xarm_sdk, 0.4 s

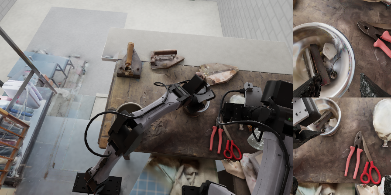R 273 -279 319, 49 2 -87, 1 -100 -1, 94. L 383 -194 152, 25 -57 -78, -91 -42 1, 45. Camera -24 36 894, 49 3 -87, 10 -99 2
right.set_servo_cartesian([272.9, -279.2, 318.7, -179.2, -29.2, 0.3])
right.set_gripper_position(850)
left.set_servo_cartesian([383.4, -194.2, 151.9, 178.9, -38.8, -64.7])
left.set_gripper_position(406)

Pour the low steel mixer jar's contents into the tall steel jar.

left.set_servo_cartesian([383.9, -206.1, 159.1, 179.2, -40.9, -66.8])
left.set_gripper_position(397)
